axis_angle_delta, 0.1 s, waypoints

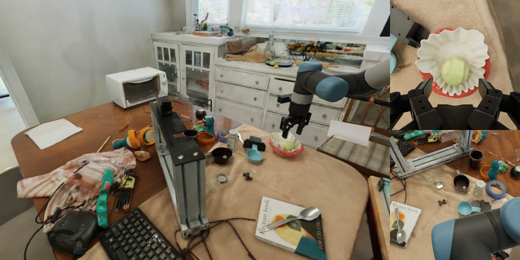R 554 -233 108, -1 0 -100, -35 -94 0, 71. Camera 295 576 579, 63 -58 -51, -68 -73 -2

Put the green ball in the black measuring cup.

position: 0.1 -0.1 -1.7; rotation: 0.79 -0.18 -0.58 0.3; gripper: 7.1
